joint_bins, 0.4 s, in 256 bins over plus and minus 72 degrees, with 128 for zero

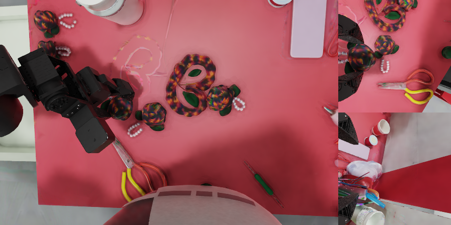R joints 58 -8 -49 -159 -30 44 32, 264 -351 255, 79 18 -59, 23 -97 0, 92. L joints -45 72 -86 -127 -16 3 -64, 174 180 75, -31 -24 -92, -61 79 0, 54. Camera 282 -24 870, -15 12 -98, -1 -99 -12

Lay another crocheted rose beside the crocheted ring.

128 128 128 128 128 128 128 255 137 115 140 123 145 180 144 87
